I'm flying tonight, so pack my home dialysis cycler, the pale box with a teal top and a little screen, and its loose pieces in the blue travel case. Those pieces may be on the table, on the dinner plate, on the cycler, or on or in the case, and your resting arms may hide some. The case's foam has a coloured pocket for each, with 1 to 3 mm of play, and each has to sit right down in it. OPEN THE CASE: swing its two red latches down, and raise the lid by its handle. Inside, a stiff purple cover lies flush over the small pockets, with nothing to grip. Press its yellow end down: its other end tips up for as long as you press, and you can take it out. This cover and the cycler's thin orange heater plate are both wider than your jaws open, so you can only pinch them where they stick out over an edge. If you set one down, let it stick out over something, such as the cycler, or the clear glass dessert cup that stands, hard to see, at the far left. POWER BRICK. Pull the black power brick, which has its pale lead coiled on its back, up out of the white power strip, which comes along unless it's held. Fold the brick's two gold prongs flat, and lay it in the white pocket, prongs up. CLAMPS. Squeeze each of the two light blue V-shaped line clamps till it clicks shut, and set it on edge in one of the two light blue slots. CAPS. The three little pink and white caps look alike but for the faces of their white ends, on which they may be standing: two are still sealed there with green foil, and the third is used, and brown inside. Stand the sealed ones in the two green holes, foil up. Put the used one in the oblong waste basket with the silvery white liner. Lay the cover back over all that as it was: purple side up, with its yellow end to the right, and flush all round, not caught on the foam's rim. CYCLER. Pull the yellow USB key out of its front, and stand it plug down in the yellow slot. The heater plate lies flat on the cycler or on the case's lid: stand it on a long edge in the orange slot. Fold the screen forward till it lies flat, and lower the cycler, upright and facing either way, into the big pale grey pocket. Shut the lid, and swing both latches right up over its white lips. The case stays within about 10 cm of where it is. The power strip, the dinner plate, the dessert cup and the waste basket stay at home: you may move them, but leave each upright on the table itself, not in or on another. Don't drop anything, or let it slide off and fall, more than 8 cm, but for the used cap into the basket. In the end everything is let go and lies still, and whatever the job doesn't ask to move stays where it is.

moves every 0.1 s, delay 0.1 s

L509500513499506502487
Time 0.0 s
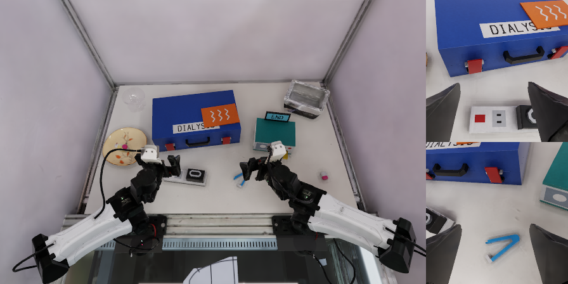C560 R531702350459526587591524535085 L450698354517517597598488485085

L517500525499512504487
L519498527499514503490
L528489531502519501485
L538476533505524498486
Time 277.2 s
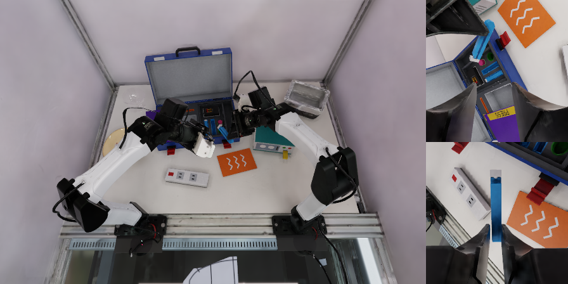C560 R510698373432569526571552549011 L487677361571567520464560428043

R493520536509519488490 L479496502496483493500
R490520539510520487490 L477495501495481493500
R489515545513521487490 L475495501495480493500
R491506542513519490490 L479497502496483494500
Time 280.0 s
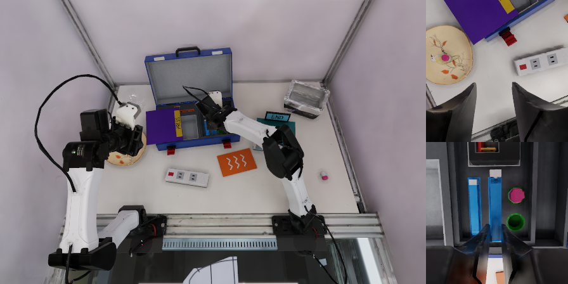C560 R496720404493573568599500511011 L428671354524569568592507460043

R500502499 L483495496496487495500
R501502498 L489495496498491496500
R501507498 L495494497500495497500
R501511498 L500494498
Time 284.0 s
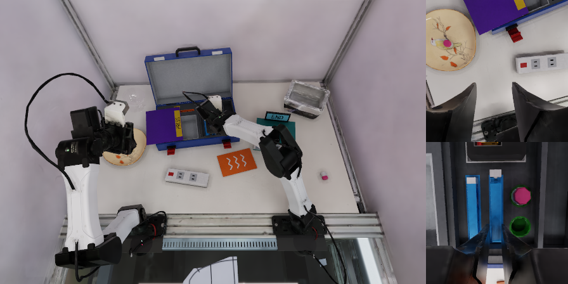C560 R495726404492573568599501511011 L423670353519571568596500473043

R501509499
R503513499
R503515500
R503514500
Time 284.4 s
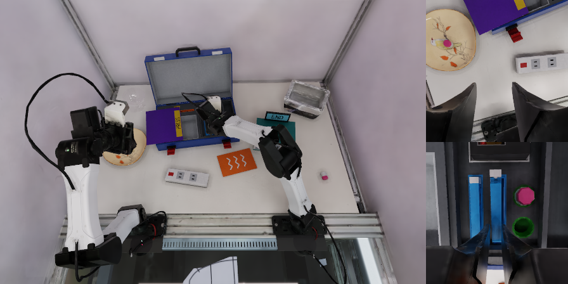C560 R494727403491572569599501512011 L423670353519571568596500473043

R503512500
R504512499
R505513498
R506513495499501497490
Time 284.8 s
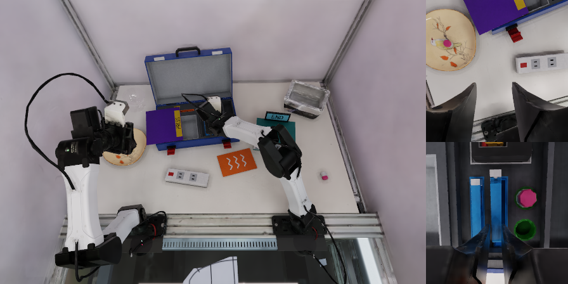C560 R494727404490571569599502512011 L423670353519571568596500473043

R506513493499501497490
R507513490497501497490
R508513488495501497490
R509514490489500496490
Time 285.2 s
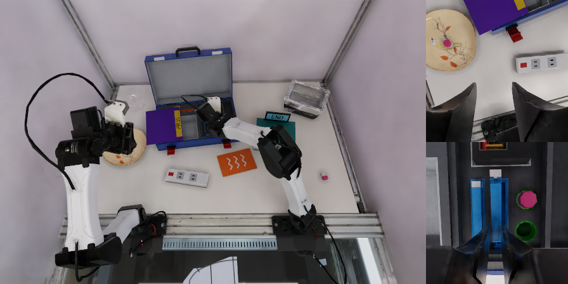C560 R494727404491569571599502511011 L423670353519571568596500473043

R510514492483501496490
R510514493478500495490
R508514493474500495490
R510513491479501496490
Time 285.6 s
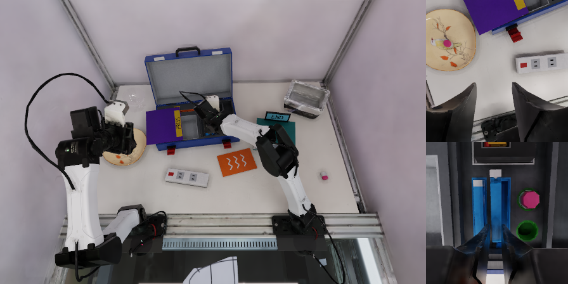C560 R493727405492575566599500512011 L423670353519571568596500473043

R511512489484501497490
R512511487488501497490
R512511487490501497490
R512511488490501497490
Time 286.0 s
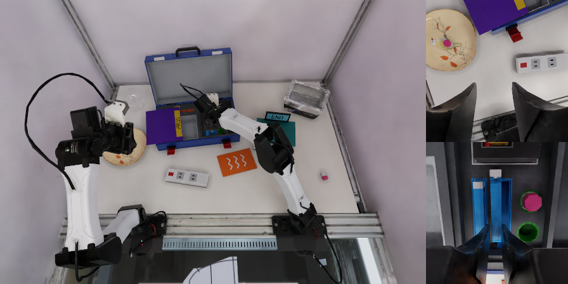C560 R493728405492580559599501512011 L423670353519571568596500473043

R511510489491501497490
R510510490492501497490
R509510491493501497490
R508509492495501497490
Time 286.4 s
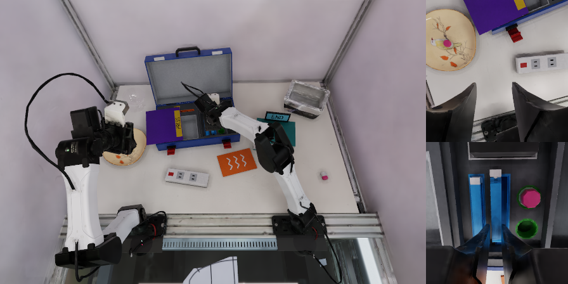C560 R493728404492582556599502511011 L423670353519571568596500473043

R507509493496500497490
R506508494497500497490
R506508494497500497490
R506508494497500497490
R506508494497500497490
R506508494497500497490
R505508494497500497490
R506508494497500497490
R506508494497500497490
R506508494497499497490
R506508494497499497490
R506499494497500497490
R506490494498500497490
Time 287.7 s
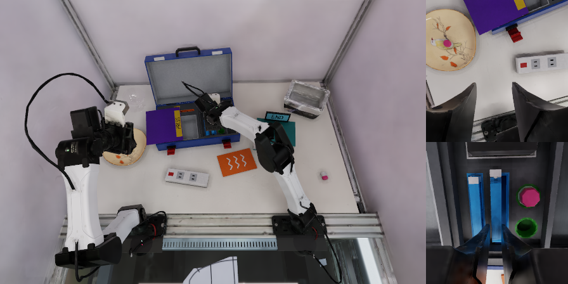C560 R494728404492583555599503511011 L423670353519571568596500473043

R504488494502499497490
R499484498508499500490
R495483505519499503490
R497483507525500503490
